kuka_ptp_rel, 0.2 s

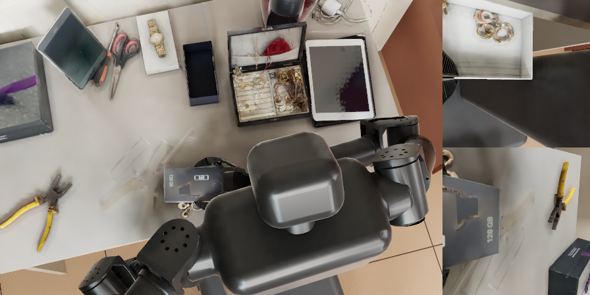R joints -30 -34 83 -139 -33 45 -21, 203 163 40, 32 83 -47, 95 -28 14, 87. L joints -73 129 -139 -145 -11 -8 -38, 13 211 -15, -5 -61 -79, -100 7 1, 2. Camera -98 178 1497, 25 -8 -97, -29 -96 0

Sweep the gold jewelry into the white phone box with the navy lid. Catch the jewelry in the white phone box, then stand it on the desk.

R: PTP_REL {A1 0.01, A2 0.42, A3 0.20, A4 -0.12, A5 -0.19, A6 0.41, A7 -0.52}
R: GRIP(81.0)
L: GRIP(0.0)
